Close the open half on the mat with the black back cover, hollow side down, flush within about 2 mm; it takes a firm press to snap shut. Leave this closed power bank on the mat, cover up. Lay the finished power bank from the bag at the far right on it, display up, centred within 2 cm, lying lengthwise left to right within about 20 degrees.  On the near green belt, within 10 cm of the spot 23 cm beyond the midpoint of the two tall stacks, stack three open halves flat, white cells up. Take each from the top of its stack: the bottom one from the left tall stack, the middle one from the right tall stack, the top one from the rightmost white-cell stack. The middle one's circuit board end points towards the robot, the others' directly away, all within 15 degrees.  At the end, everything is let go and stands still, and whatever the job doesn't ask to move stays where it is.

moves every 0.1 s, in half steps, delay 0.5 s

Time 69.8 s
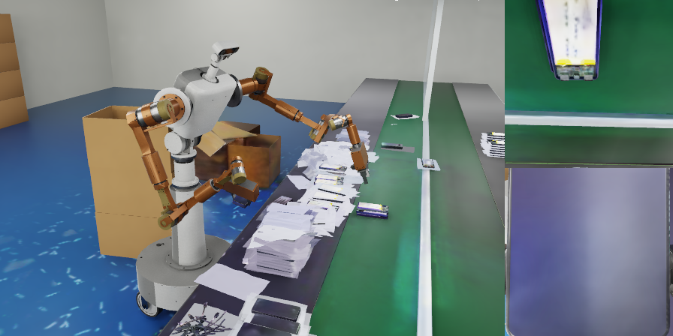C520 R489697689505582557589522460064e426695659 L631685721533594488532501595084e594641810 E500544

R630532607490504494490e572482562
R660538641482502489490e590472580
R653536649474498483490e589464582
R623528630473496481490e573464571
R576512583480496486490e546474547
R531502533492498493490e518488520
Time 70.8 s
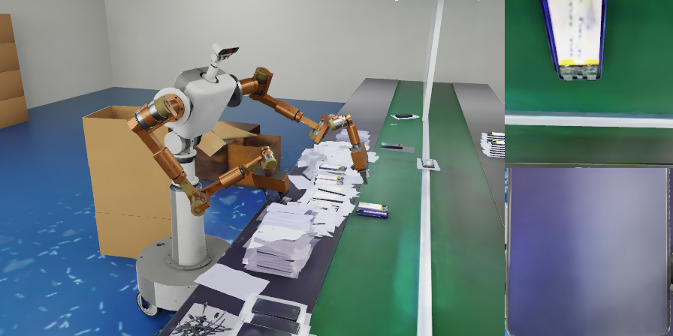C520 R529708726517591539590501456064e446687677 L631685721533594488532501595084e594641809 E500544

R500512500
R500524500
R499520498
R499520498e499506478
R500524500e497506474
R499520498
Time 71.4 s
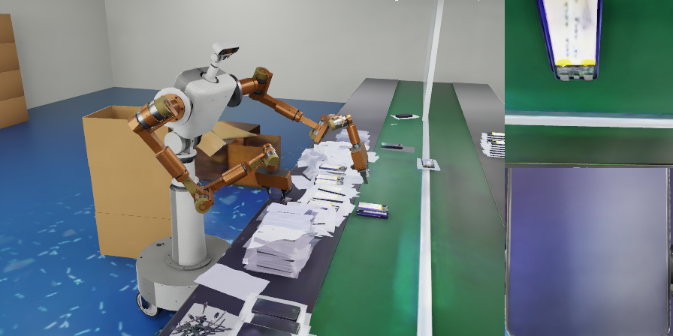C520 R530708727519591538590500456064e447687679 L631685721533594488532501595084e594641810 E500544

R500514500
R500512500
R500510500
R500508500e502502483
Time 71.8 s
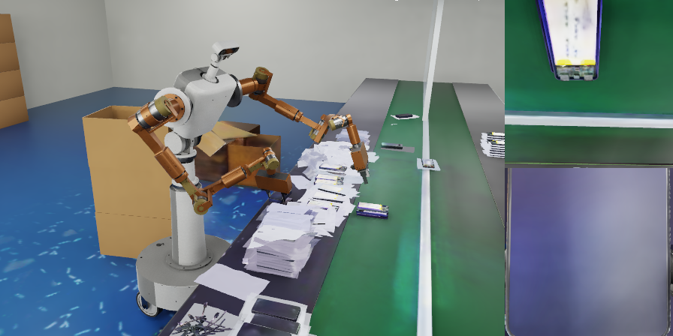C520 R530713726518591538590500457064e446688677 L631685721533594488532501595084e594641810 E500544

R500504500500500500521e504502484
R501502497500500500521
R500500500500500500509
hold
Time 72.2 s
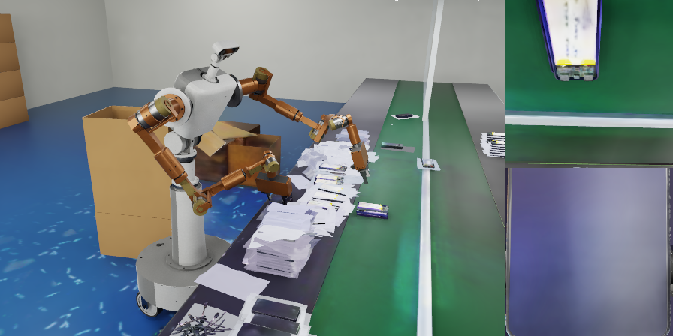C520 R530716726518591538590500456064e446688675 L631685721533594488532501595084e594641810 E500544

hold
hold
R500490500
R500480500
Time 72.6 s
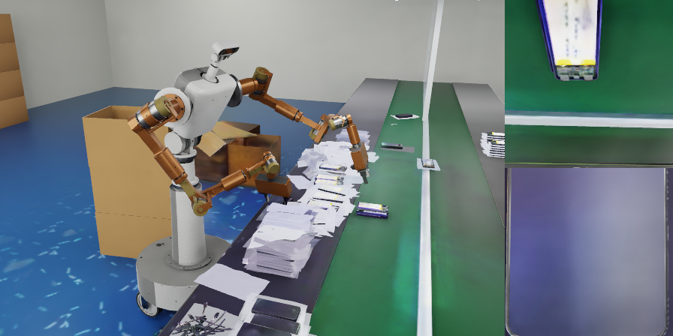C520 R530716727518591538590500457085e446688673 L631685721533594488532501595084e594641810 E500544

R500466496
R498456492
R490442471
R481434451
R488460467
R497490490
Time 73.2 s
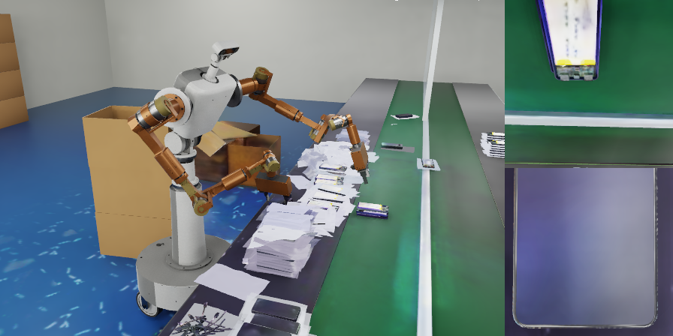C520 R530713726518591538590500457085e447688673 L631685721533594488532501595084e594641810 E500544

hold
hold
hold
hold
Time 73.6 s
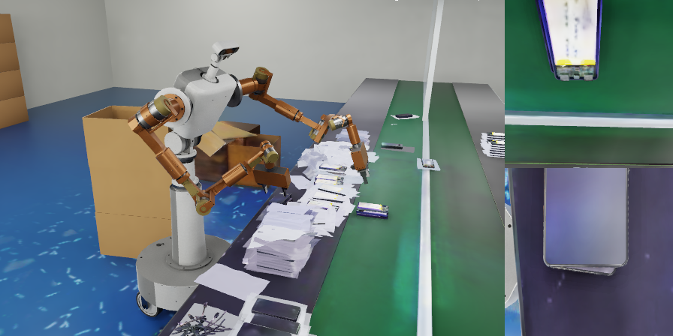C520 R528701719519591538590500456085e450687671 L631685721533594488532501595084e594641810 E500544

hold
hold
hold
hold
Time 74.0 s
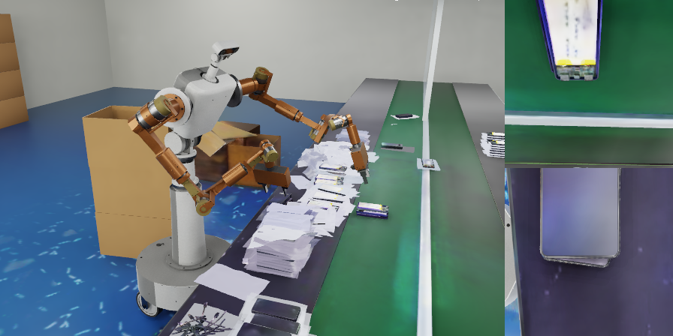C520 R528701719519591538590500456085e450687671 L631685721533594488532501595084e594641810 E500544

hold
hold
hold
hold
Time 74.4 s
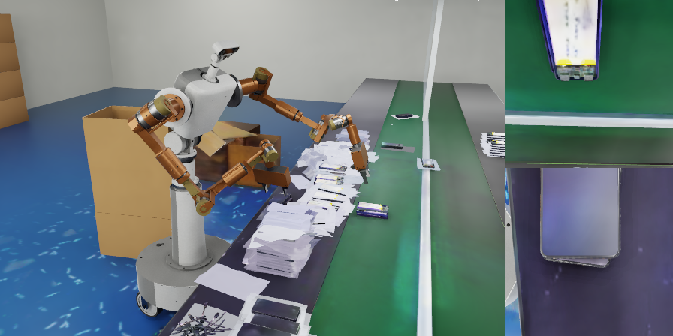C520 R528701719519591538590500456085e450687671 L631685721533594488532501595084e594641810 E500544

hold
hold
hold
hold
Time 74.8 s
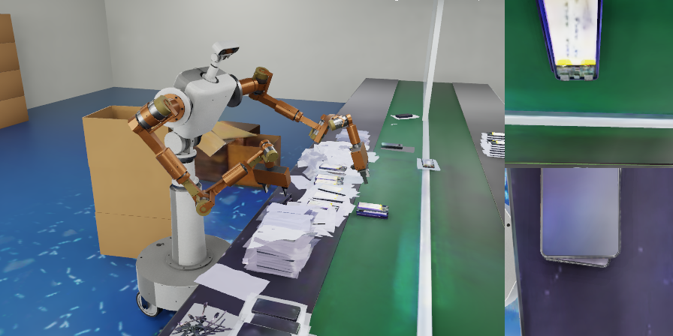C520 R528701719519591538590500456085e450687671 L631685721533594488532501595084e594641810 E500544

done
